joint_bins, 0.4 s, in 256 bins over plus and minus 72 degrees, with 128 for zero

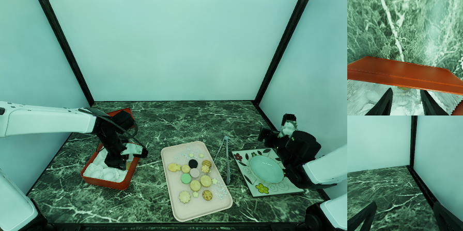R joints 4 89 9 72 15 3, 352 -434 123, 96 -24 -15, -24 -97 -2, 94. L joints -35 99 61 -49 5 54, 239 211 42, -1 -11 -99, -100 -2 1, 49. Camera -87 1 580, 76 1 -65, 0 -100 -1

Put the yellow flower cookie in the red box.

128 128 128 128 128 128 255 111 132 155 110 126 105 130
